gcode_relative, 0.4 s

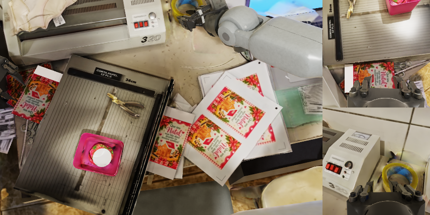R 744 -113 99, 64 32 -70, 46 -89 0, 38. L 529 394 147, -12 -19 -97, -85 53 0, 51. Camera 114 45 1022, 33 -5 -94, -14 -99 0

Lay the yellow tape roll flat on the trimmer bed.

T1 G91 G1 X5.7 Y-2.6 Z-3.1 A0.0 B0.0 C-0.8 S37.6
T2 G91 G1 X0.0 Y0.0 Z0.0 A0.0 B0.0 C0.0 S49.6
